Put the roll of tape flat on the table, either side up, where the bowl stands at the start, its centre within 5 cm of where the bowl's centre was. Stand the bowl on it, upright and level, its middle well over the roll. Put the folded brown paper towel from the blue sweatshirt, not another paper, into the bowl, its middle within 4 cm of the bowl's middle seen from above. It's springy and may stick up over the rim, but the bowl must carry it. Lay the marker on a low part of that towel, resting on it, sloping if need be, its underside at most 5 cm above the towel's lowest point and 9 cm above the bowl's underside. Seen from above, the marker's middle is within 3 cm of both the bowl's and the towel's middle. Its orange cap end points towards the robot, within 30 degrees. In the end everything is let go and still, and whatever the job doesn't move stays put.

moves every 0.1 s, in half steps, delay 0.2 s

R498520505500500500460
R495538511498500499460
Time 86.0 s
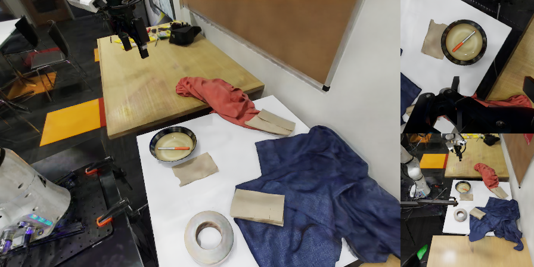C545 R450570396502600501429500571088e366478312

R492580529494504493460
R489604541488506488468
R485624550481508483478
R488624552478510480489
R492622549478510480500
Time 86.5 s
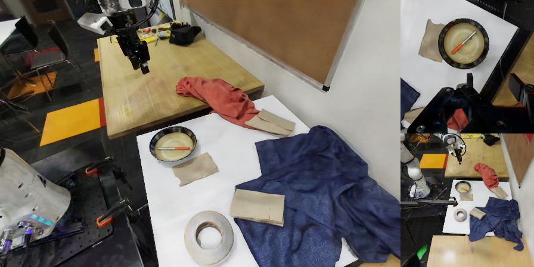C545 R447587402506600495431508572049e372479319

R493626545478510480500
R497628536476512481500
R499630532476510481500
R500628524476510481500
R505628519476510481500
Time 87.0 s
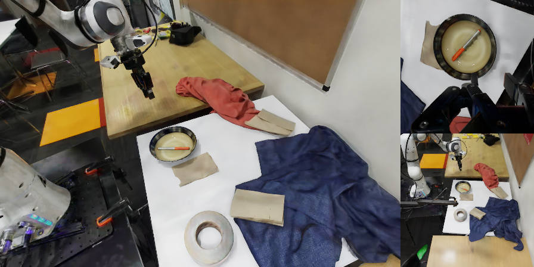C545 R443621412521594473441534573043e392486342

R503616512480508485500
R506604511487506490500
R509568504496504494500
R508544501
R503516503
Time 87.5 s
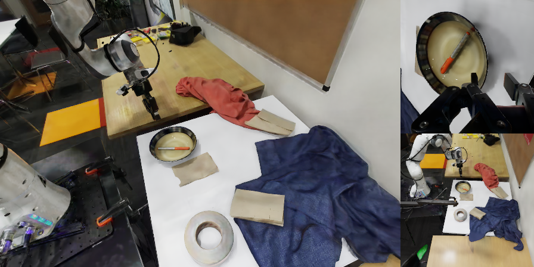C545 R442651415529585456451552570043e405504365

hold
hold
hold
hold
hold
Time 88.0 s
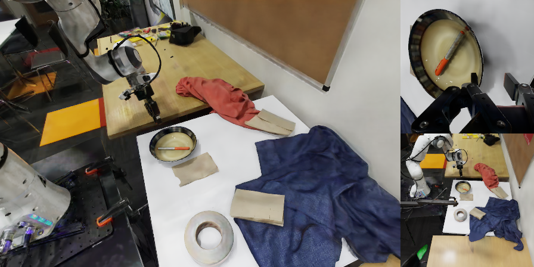C545 R443655415529585456452553570043e407508368

hold
R503504497
R505508493
R505512493
R504514495
R505512493
R504510495
R504512495
R504514495
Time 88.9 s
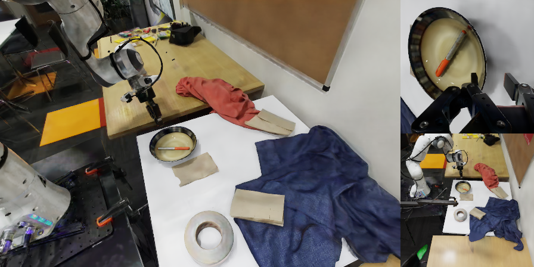C545 R444657414530585456452553570043e407509369

R504512495
R504512495
R504512495
R502512495
R502514495
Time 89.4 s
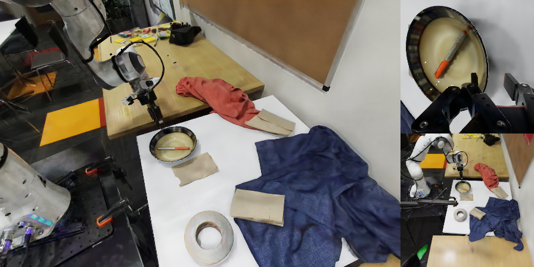C545 R445660412530585456452553570043e408510369

R502512495
R502512495
R504512495
R504512495
R504512495
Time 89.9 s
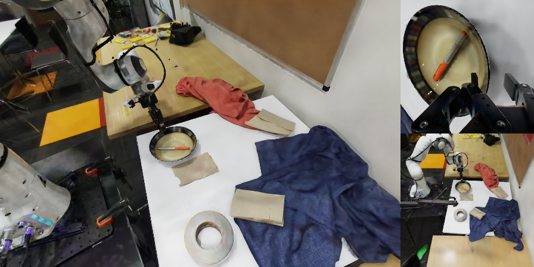C545 R446662411530585456452553570043e409511370

R502514495
R504512495
R504512495
R503508499500500500460
R500504500500500500460
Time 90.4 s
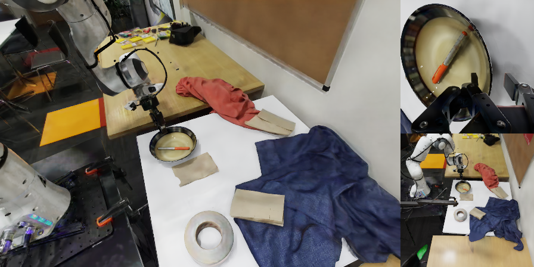C545 R447665409530585456452553570043e410512370

R499502502500500500461
R500502500500500500472
R500502500500500500482
R500502500500500500492
hold
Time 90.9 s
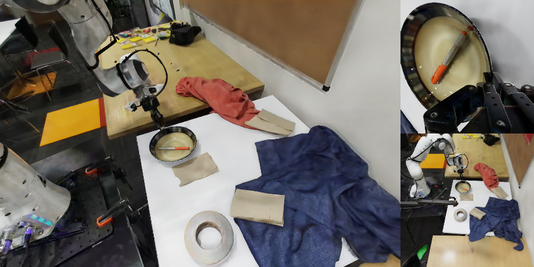C545 R447665409530585456452553570006e410513370

R500502500
R500496500
R500490500
R498488499
R498482499
R499480497
R499482497
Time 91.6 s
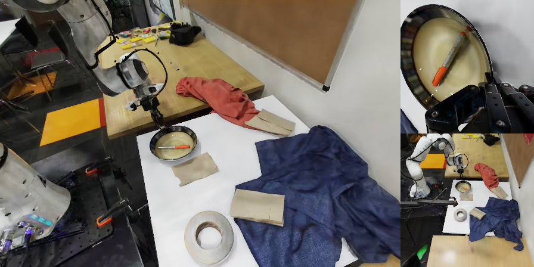C545 R447665409530585456452553570004e410512370

R499482497
R497482497
R499480497
R499486497
R499494497
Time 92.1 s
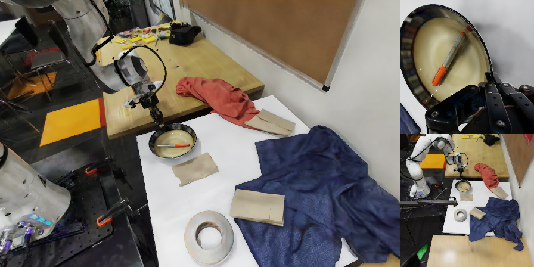C545 R447661409530585456452553570004e409510369

R499496497
R499496497
R500496500
hold
hold
hold
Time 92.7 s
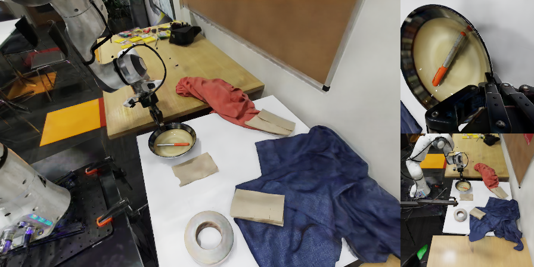C545 R447660409530585456452553570004e409509368

hold
R508480501
R514460504
R558448517
R595454528
R631480540
R637500542
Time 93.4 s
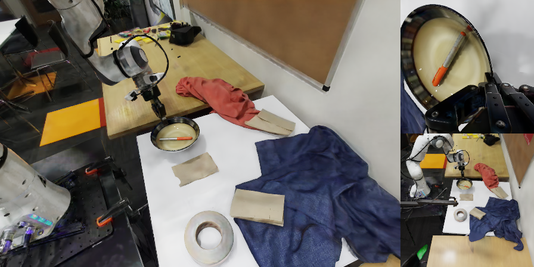C545 R455652411530585456452553570004e409507366

R629522543
R629530545
R604542537
R583552530
R543550517
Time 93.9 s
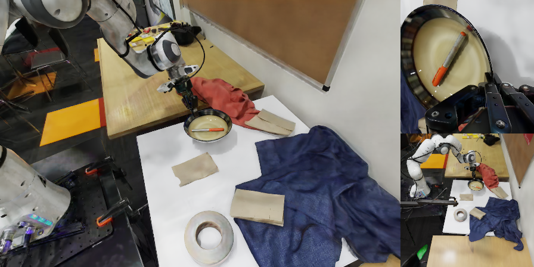C545 R488654421529585456452553570004e420521369

R522544510
R505530502
R503524503
R505512502
R504506502
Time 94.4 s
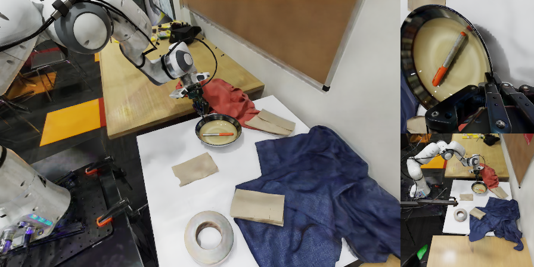C545 R496665424529585456452553570004e424535373

R502504501499498497536
R502504501499498497537
R502504501500500500534
R502504501500500500524
R502504501500500500514
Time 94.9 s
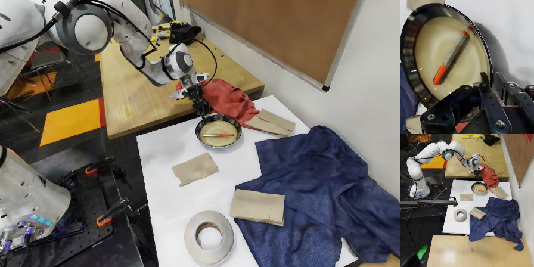C545 R496666424530584456452554569022e424536374

hold
hold
hold
hold
hold
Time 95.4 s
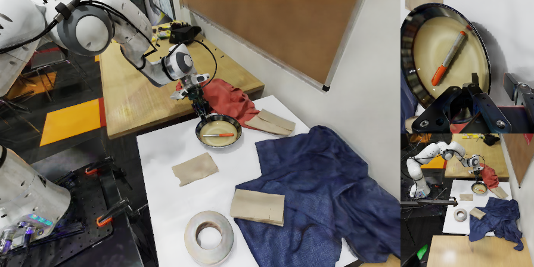C545 R496666424530584456452554570041e424537374

hold
R494484508
R488468517
R484444517
R478434510
R481440463503502503519
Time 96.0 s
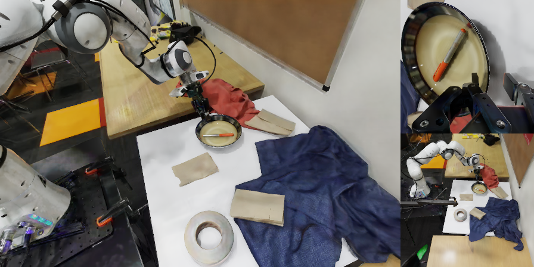C545 R495662426530584456452554570041e423534373

R485450419507502505519
R490468378512504507516
R491478370516504509506
R489488371517506512500
R491490372519506512500
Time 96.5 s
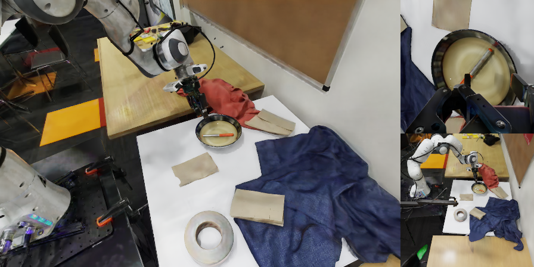C545 R492649410526588459452548573060e421515363

R493494370519506512500
R491498372519506511500
R490504373519506511500
R492504374521506511500
R494506373519506511500
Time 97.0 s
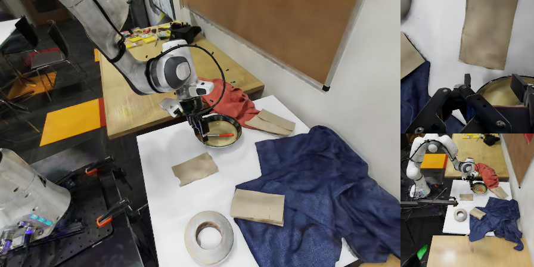C545 R491648377515595472453532582060e421500342

R494508373519506511500
R490514378519506511500
R493514377522506510500
R494520378520506509500
R496522380518504508500
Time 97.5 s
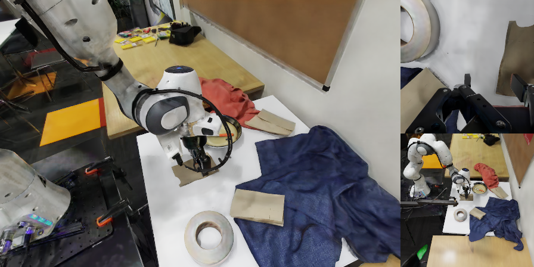C545 R490651343505599488456513589060e422496324

R496528398513502506500
R498530414509502504500
R498526445
R502518466
R501508487
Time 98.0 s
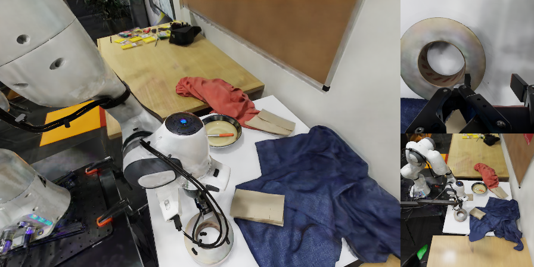C545 R489657315500600499459500591060e425498306

R500502496
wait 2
R501506498
R499512497
R499514497
R499512497
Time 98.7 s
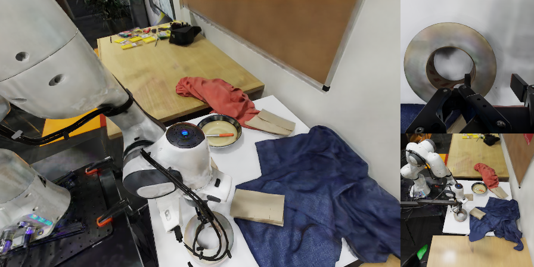C545 R489659312499600500459500591060e427500304

R501512498
R501512498
R501514498
R501512498
R500512500
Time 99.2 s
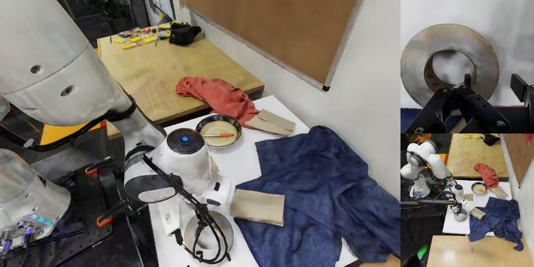C545 R488663312499600500459500591060e429502304

R502514501
R501514498
R501512498
R500512500
R502512501
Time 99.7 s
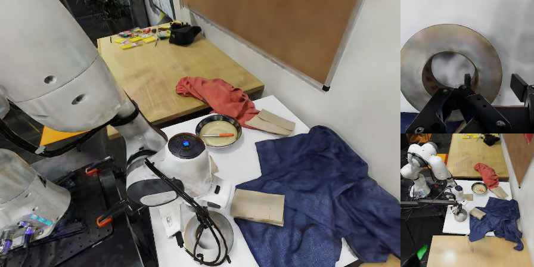C545 R488666312499600500459500591060e431504304

R502512501
R500514500
R500514500
R501512498
R503512499
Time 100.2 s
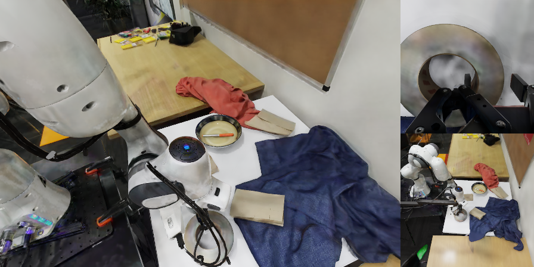C545 R488668312499600500459500591060e433506304

R503514499
R502512501
R500508500501502498460
R500502500501502498460
R498500499500500500460
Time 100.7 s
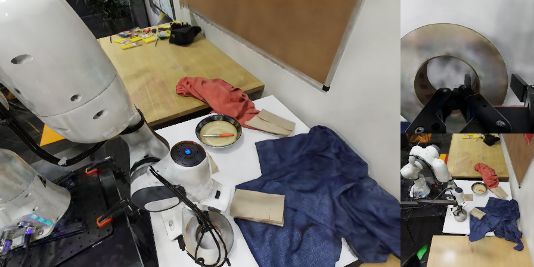C545 R489671312499600500459500591058e435508304

R500500500500500500460
R500502500500500500464
R500502500500500500464
R500496500500500500464
R500490500
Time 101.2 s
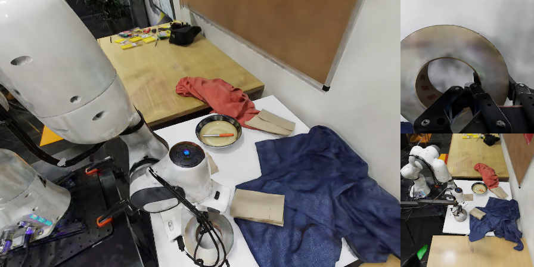C545 R488671312500600500459500591037e435508304

R500486500
R500480500
R500480500
R500482500
R498484499
R499482497
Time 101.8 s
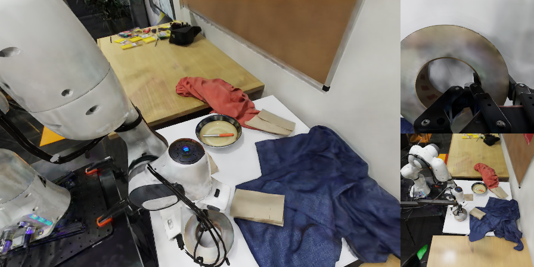C545 R489669312500600500459500591037e433506304

R499482497
R500486500
R500492500
R500496500
R501496498
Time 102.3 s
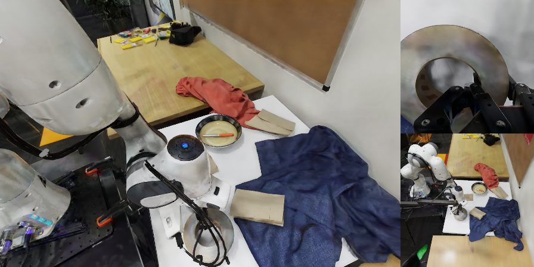C545 R488666312500600500459500591037e432504304

R501496498
R500496500
hold
hold
hold
hold
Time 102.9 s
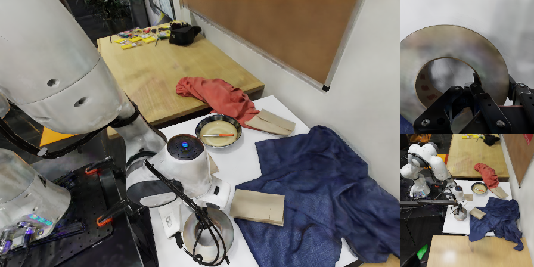C545 R488666312500600500459500591037e431504304

R498482504
R496464509
R480450550
R464452587
R452468621
R453476623
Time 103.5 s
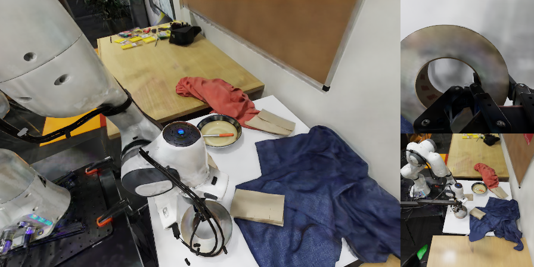C545 R486659318500600500459500591037e426499307

R457488619
R456494621
R454500622
R454502622
R456506621
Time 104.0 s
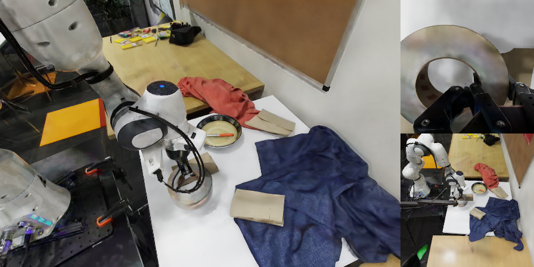C545 R474654350500600500459499591037e420494322

R458512621
R459520619
R459524619
R460530616
R462536612
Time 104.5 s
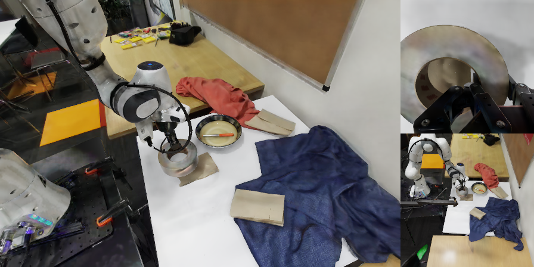C545 R461657381500600501459499591037e418496339

R471544586
R481546564
R495542531
R500540515
R501530503
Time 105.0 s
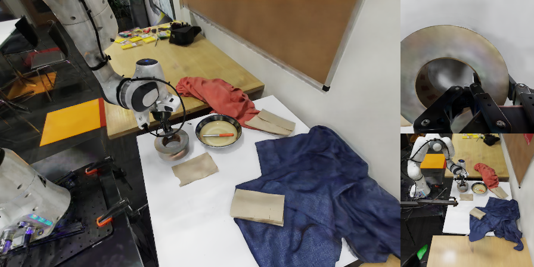C545 R453666404500600500459500591037e419505354

R504524502
R502512501
R502506501
R502504501498500499521
R502506501498500499521
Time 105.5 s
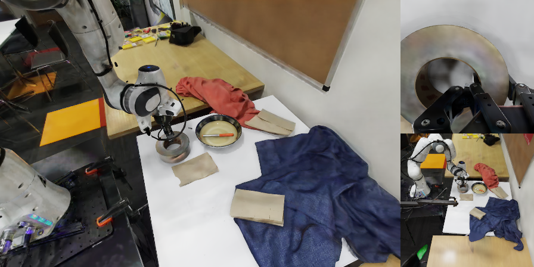C545 R453671405500600500459500591037e420509358

R502506501498500499521
R501506498500500500513
R499502497
hold
hold
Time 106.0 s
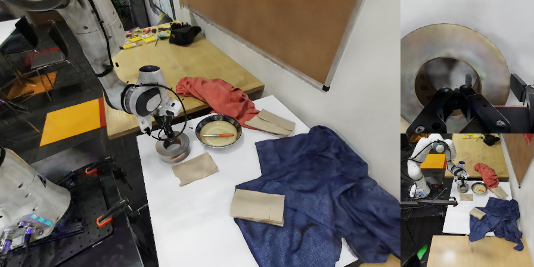C545 R453672405500600500459500591058e420510359

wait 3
R500484500
R500468500
R502438501
R504424502497500501500
R533430519485494495485
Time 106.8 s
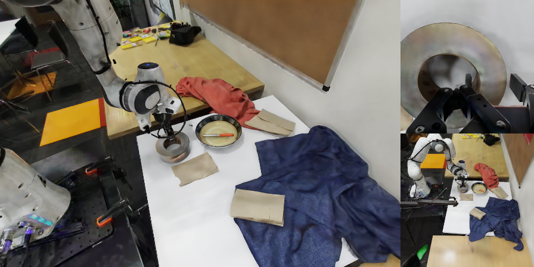C545 R453668406500600500459500591058e419507357

R560446537474490489485
R591474562462488481488
R601492564459488480500
R613506562458488477500
R612506564460486476500
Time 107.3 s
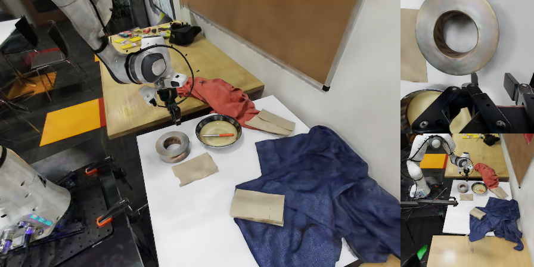C545 R466653414510598481453521586042e412504360

R595504557468488479500
R578504551474492484500
R556502531486496492500
R541500522495500498500
R516500509
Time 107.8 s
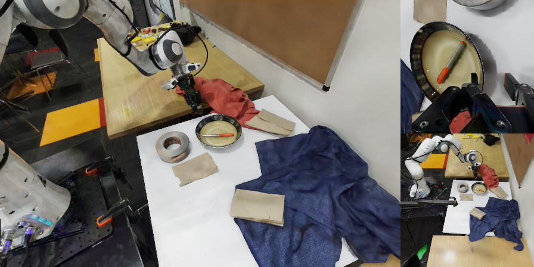C545 R489654428529585457452552571042e413525377

R505500502
R496504500
R496502500
hold
hold
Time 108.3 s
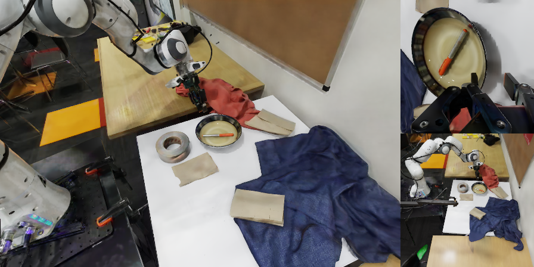C545 R493654430530585456452553570042e414530379

hold
R502506496
R504510495
R504512495
R504512495
R504512495
R504510495
R505512493
